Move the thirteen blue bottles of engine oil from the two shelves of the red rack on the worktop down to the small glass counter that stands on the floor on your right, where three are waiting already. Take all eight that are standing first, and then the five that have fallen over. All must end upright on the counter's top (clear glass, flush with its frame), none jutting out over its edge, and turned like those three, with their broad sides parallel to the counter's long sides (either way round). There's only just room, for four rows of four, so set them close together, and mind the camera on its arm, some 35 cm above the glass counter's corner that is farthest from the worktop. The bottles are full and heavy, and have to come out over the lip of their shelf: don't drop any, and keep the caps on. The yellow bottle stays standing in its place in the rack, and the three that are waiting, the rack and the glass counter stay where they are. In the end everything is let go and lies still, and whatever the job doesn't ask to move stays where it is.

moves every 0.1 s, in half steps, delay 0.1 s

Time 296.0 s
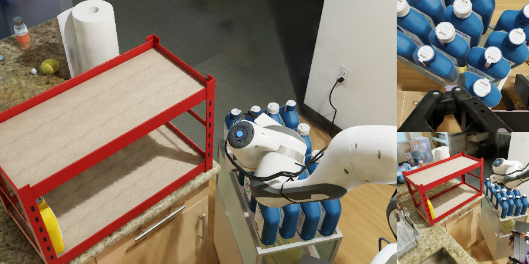C546 R555785483536586537568503427063e604675380

R496502493496494499500
R496500493
R497500495
hold
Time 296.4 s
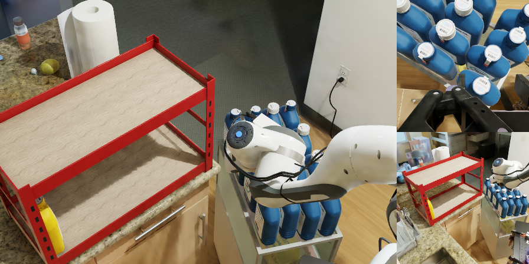C546 R554785483535586536570501428063e604675380

hold
hold
hold
hold
hold
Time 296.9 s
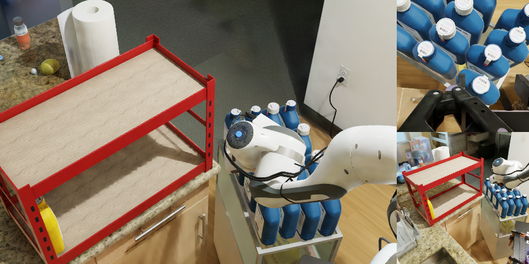C546 R554785482535586536570501429063e604675380

hold
hold
hold
hold
